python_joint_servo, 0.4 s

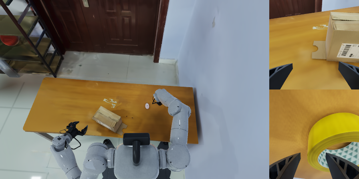R joints -3 -76 -59 -52 23 19 50, 543 -306 49, 16 -44 -88, 94 34 0, 43. L joints 122 -69 -138 -102 -6 18 -67, 304 439 133, 75 -33 -57, -40 -92 1, 89. Camera -130 -1 1424, 51 1 -86, 1 -100 -1
right.servo_j([-0.057, -1.325, -1.032, -0.903, 0.407, 0.339, 0.868])
right.gripper.move(0.043)
left.servo_j([2.123, -1.199, -2.416, -1.779, -0.099, 0.317, -1.174])
left.gripper.move(0.089)

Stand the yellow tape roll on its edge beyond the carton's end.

right.servo_j([-0.137, -1.356, -1.029, -0.807, 0.408, 0.316, 0.857])
right.gripper.move(0.000)
